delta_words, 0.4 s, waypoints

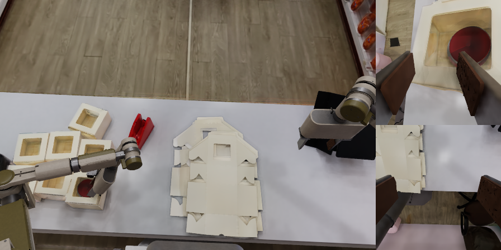R 405 853 386, -1 100 -2, 100 1 -2, 84. L -347 1155 332, -56 78 -29, 0 34 94, 44. Camera 1284, 1 88 47, 100 -2 0

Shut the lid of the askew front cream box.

R right 0 L down 14 tipnear 1 close 1
